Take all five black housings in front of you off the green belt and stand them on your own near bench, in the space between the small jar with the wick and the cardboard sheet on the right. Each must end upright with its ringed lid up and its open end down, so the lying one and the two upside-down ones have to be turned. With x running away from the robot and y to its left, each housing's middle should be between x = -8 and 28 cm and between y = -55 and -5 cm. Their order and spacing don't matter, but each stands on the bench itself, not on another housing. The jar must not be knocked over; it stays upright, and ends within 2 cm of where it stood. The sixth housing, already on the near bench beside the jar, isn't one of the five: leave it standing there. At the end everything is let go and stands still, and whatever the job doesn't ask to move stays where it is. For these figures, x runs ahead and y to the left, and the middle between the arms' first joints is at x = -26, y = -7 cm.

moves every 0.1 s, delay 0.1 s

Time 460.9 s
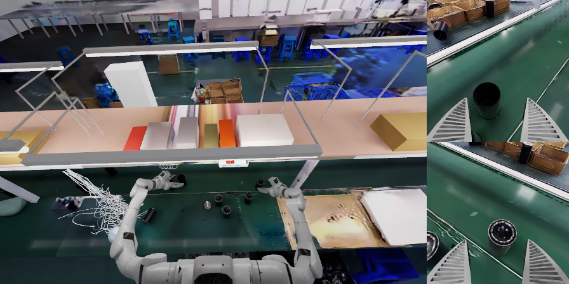C549 R587802402469574560583490555098e599760275 L425801413549571550572500430097e379732287

R503499503499504505500 L492501507
R503499503499503504500 L494501506500501501500
R503498503500503503500 L495501506
R502499503500503503500 L495499507
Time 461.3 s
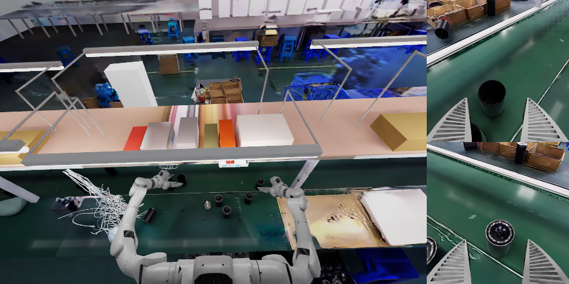C549 R588802403467572561586496551098e597760276 L422802414549572550571500430097e379731289

R502500502499503503500 L495500505
R503499503499503503500 L496500505
R503498503 L498500504
R502498502 L500500503
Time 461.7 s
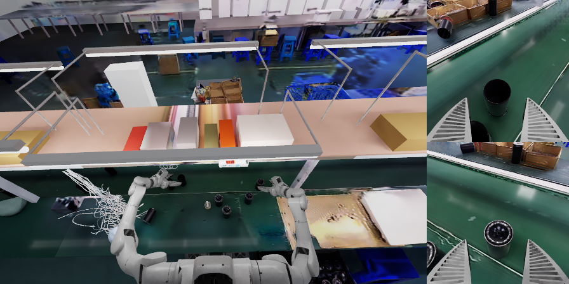C549 R588802404467572561587499549098e597761277 L420802416549572550571500430097e380730290

R501498501
hold
hold
hold
hold
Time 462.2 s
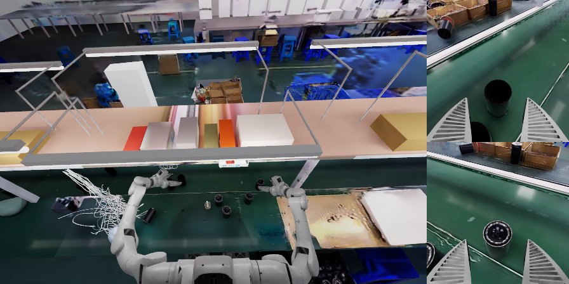C549 R589801404467572561588500548098e596761278 L420803416549572550571501430098e380730291

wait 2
R498508505 L504508504
R495517509 L509516507
R493524513 L512521511
R494525516 L513523513
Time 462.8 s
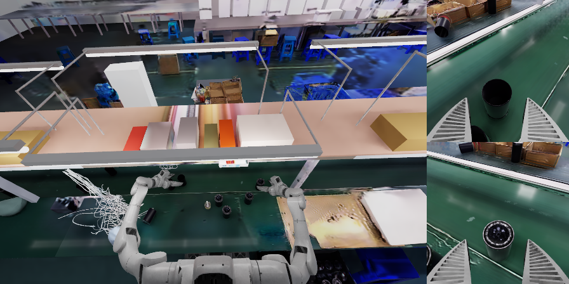C549 R587806406466572561588501548098e595762279 L422807418549572549571501429098e382732293

R494524516 L513522513
R495521514 L511520512
R496517511 L508515510
R497513509 L506511508
